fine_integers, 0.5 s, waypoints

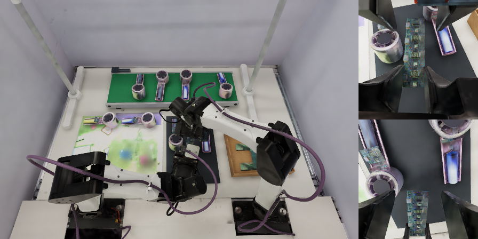R 267 -47 97, 36 -9 -93, -19 -98 2, 69. L 183 -29 91, 94 -19 -29, -20 -98 -1, 28. Camera -113 9 851, 52 0 -86, 2 -100 2
26735,-4692,9665,30213,-2844,5757,6925,18319,-2946,9086,24242,-2581,18052,2768

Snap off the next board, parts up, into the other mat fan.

26940,-4838,10169,30128,-2963,6476,6972,18356,-2936,9088,24274,-2552,18007,0
